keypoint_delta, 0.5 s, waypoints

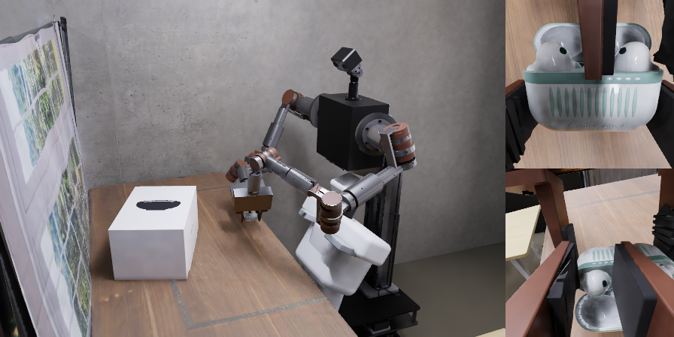R 1 770 1631, 19 34 -92, -98 12 -15, 19. L -9 788 1596, -7 92 38, 98 0 18, 61. Camera 915, 0 34 94, 100 0 0

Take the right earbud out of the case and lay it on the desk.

R499500500490501498511499502 L500494506487501499510500503
